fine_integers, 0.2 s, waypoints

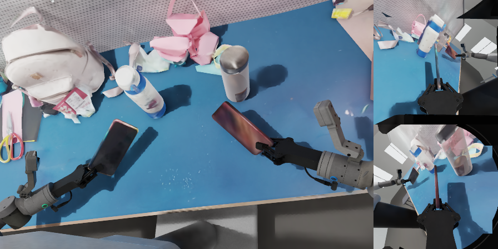R 300 -231 77, 32 90 -30, 67 -44 -60, 8. L 223 213 79, 58 -79 -20, -58 -57 58, 8. Camera 155 -206 700, 29 25 -92, 8 -97 -24
30043,-23080,7682,-18875,-5257,-8347,833,22305,21349,7856,18947,-2909,11024,799

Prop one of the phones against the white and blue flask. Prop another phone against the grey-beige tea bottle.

31338,-23165,7675,-18966,-6086,-8340,0,23825,20684,7901,19061,-4040,10830,0
